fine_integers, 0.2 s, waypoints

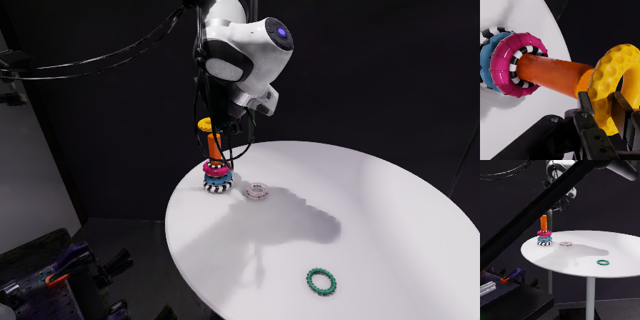R 618 64 239, 12 68 -72, 13 71 69, 23. Camera 180 -472 501, 61 63 -48, 71 -70 -1
61779,6404,23927,2602,28483,11520,2305

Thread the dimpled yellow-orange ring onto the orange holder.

61997,6315,21378,2589,28408,11562,34
